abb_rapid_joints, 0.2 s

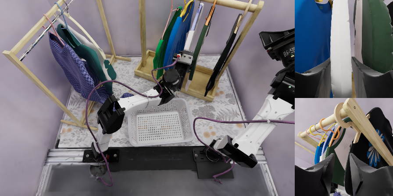R joints -40 70 110 -34 -40 45, 285 -377 564, 100 1 8, 6 -76 -65, 29. L joints -60 115 97 42 -36 16, 390 -143 387, 89 -33 32, -34 -94 -3, 33. Camera -191 30 943, 52 2 -86, 0 -100 -2
T_ROB_R: MoveAbsJ [-40.1,70.1,109.6,-33.8,-40.0,44.8], vmax, fine, tool0;
T_ROB_R: g_MoveTo 29.0;
T_ROB_L: MoveAbsJ [-59.9,115.1,96.5,41.9,-36.4,15.9], vmax, fine, tool0;
T_ROB_L: g_MoveTo 32.9;

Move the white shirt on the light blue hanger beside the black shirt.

T_ROB_R: g_MoveTo 29.7;
T_ROB_L: MoveAbsJ [-59.3,116.1,96.6,42.0,-35.8,14.7], vmax, fine, tool0;
T_ROB_L: g_MoveTo 28.2;
